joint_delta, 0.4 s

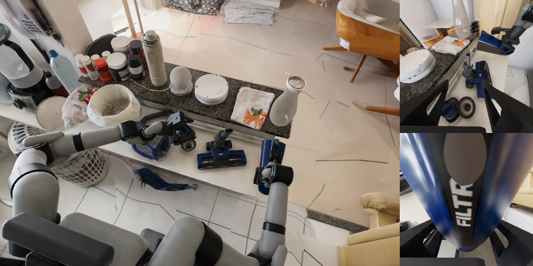R joints -5 48 9 -110 49 83 -2, 452 -373 71, 31 4 -95, 9 -100 -1, 73. L joints -40 46 -55 -113 38 15 -9, 498 -30 212, 50 -77 -39, -86 -47 -19, 69. Camera 29 -226 999, 50 17 -85, 33 -94 0

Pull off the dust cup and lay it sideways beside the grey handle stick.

R452483437575507503538459 L500500500500500500500501
